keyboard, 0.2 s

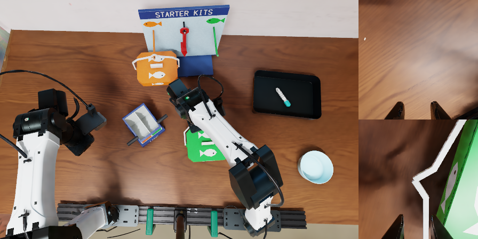R 67 792 198, 19 98 7, 30 1 -95, 18. L -306 702 108, -1 100 0, 74 1 -67, 20. Camera 874, 0 97 25, 100 0 0

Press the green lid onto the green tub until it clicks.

R> f5 x1
